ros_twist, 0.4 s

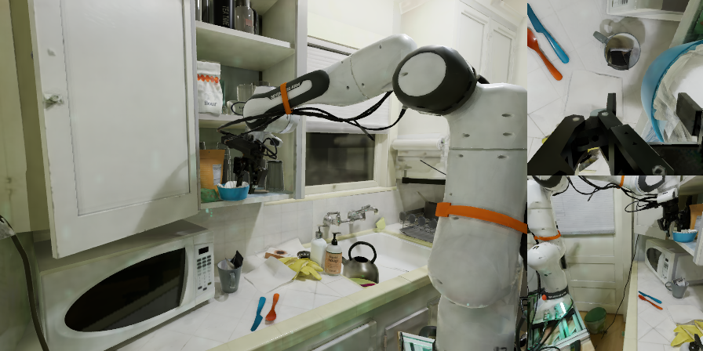R 589 -230 408, 28 -7 -96, 92 -28 29, 60. Camera 179 560 541, 39 -91 -10, -92 -39 0

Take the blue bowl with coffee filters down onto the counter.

twist: {linear: {x: 0.001, y: 0.000, z: -0.001}, angular: {x: -0.02, y: 0.01, z: -0.01}}
gripper: {position: 0.016}
